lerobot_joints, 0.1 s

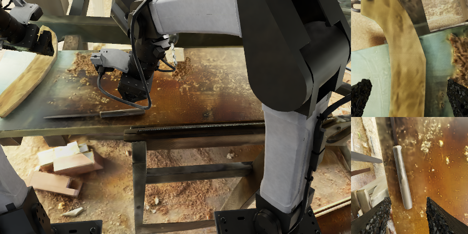R joints 36 111 82 -46 -14 -43, 317 58 78, 6 34 -94, 99 -17 0, 45. L joints 16 128 102 -42 12 28, 507 332 62, 41 -10 -91, -25 -97 0, 94. Camera -84 1 549, 57 -9 -82, -8 -100 5
{"right_j1.pos": 35.5, "right_j2.pos": 111.5, "right_j3.pos": 82.3, "right_j4.pos": -45.9, "right_j5.pos": -14.2, "right_j6.pos": -43.1, "right_grip.pos": 48, "left_j1.pos": 16.2, "left_j2.pos": 128.2, "left_j3.pos": 102.0, "left_j4.pos": -41.8, "left_j5.pos": 11.9, "left_j6.pos": 27.7, "left_grip.pos": 100}

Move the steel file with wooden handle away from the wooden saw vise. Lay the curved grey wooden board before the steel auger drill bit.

{"right_j1.pos": 37.3, "right_j2.pos": 116.2, "right_j3.pos": 87.1, "right_j4.pos": -46.3, "right_j5.pos": -16.7, "right_j6.pos": -48.0, "right_grip.pos": 47, "left_j1.pos": 16.2, "left_j2.pos": 128.4, "left_j3.pos": 101.8, "left_j4.pos": -41.7, "left_j5.pos": 11.8, "left_j6.pos": 27.7, "left_grip.pos": 100}
